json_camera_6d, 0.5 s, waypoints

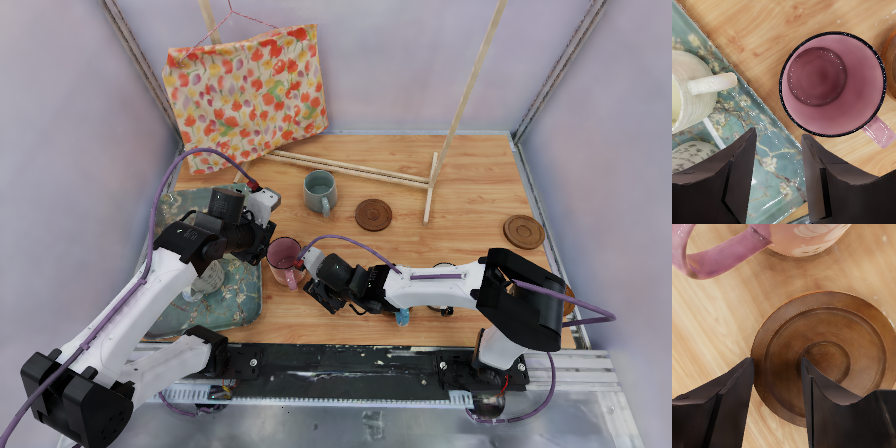R -28 174 840, -55 11 83, 51 -74 44, 37. L -179 52 779, 30 -4 95, 84 49 -24, 36. Camera 856, -2 -51 -86
{"right": {"position": [-0.028, 0.174, 0.840], "rotation": [-0.655, -0.668, -0.352, 0.515, -0.736, 0.440], "gripper": 0.037}, "left": {"position": [-0.179, 0.052, 0.779], "rotation": [0.453, -0.873, -0.182, 0.839, 0.486, -0.243], "gripper": 0.036}}

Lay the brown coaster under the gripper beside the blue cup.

{"right": {"position": [0.001, 0.192, 0.842], "rotation": [-0.731, -0.641, -0.235, 0.515, -0.744, 0.427], "gripper": 0.000}, "left": {"position": [-0.179, 0.052, 0.779], "rotation": [0.453, -0.873, -0.181, 0.840, 0.486, -0.241], "gripper": 0.036}}
